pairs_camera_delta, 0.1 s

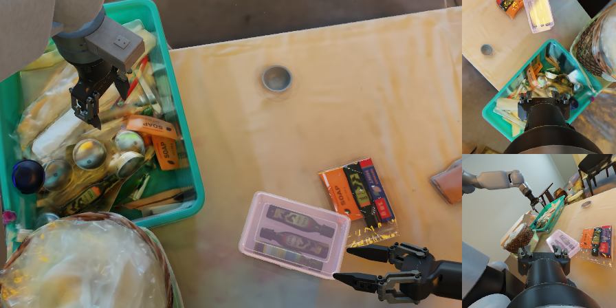R 164 156 831, -91 -7 42, 42 -32 85, 73. L -194 -69 942, 0 43 90, -54 76 -36, 65. Camera 975, 0 -38 -93

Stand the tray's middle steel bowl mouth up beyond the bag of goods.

R: position x=+18 y=-20 z=-26 rotation rx=+1.1 ry=-0.5 rz=+1.2 grip=+1 | L: position x=-34 y=+27 z=+12 rotation rx=-0.7 ry=-0.2 rz=+0.9 grip=-1
